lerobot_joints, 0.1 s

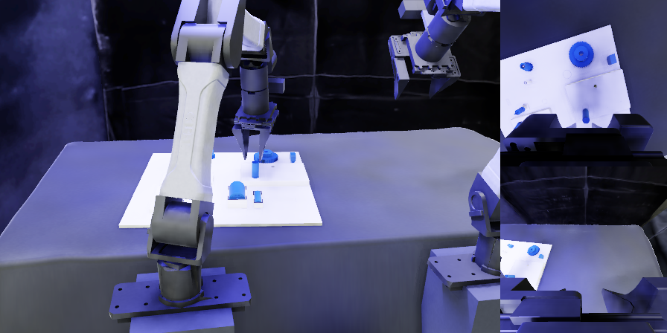R joints 0 73 71 -43 0 1, 330 -249 209, 70 0 -71, -1 -100 -1, 74. L joints -24 119 100 -59 0 0, 374 88 75, 20 -8 -98, -40 -92 0, 31. Camera -576 231 441, 92 -13 -38, -14 -99 0
{"right_j1.pos": -0.2, "right_j2.pos": 73.0, "right_j3.pos": 70.5, "right_j4.pos": -42.9, "right_j5.pos": -0.2, "right_j6.pos": 0.6, "right_grip.pos": 100, "left_j1.pos": -23.7, "left_j2.pos": 118.8, "left_j3.pos": 100.2, "left_j4.pos": -59.0, "left_j5.pos": -0.4, "left_j6.pos": -0.2, "left_grip.pos": 42}

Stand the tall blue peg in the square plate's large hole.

{"right_j1.pos": -0.2, "right_j2.pos": 73.0, "right_j3.pos": 70.5, "right_j4.pos": -42.9, "right_j5.pos": -0.2, "right_j6.pos": 0.6, "right_grip.pos": 100, "left_j1.pos": -23.8, "left_j2.pos": 118.1, "left_j3.pos": 100.5, "left_j4.pos": -60.1, "left_j5.pos": 0.0, "left_j6.pos": 0.0, "left_grip.pos": 42}
